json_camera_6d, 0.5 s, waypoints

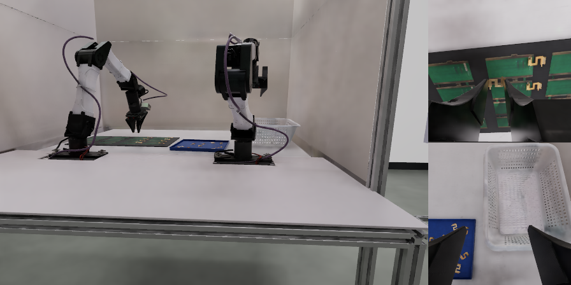R 149 -214 1093, 14 26 96, 99 3 -15, 94. L -403 -67 1326, 6 85 53, 98 5 -19, 27. Camera 226, 0 -98 -18
{"right": {"position": [0.149, -0.214, 1.093], "rotation": [0.070, -0.965, 0.254, 0.988, 0.032, -0.152], "gripper": 0.094}, "left": {"position": [-0.403, -0.067, 1.326], "rotation": [0.186, -0.529, 0.828, 0.981, 0.052, -0.187], "gripper": 0.027}}

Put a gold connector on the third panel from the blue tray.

{"right": {"position": [0.149, -0.214, 1.093], "rotation": [0.070, -0.965, 0.252, 0.988, 0.032, -0.153], "gripper": 0.094}, "left": {"position": [-0.430, -0.068, 1.342], "rotation": [0.122, -0.563, 0.817, 0.992, 0.032, -0.125], "gripper": 0.020}}
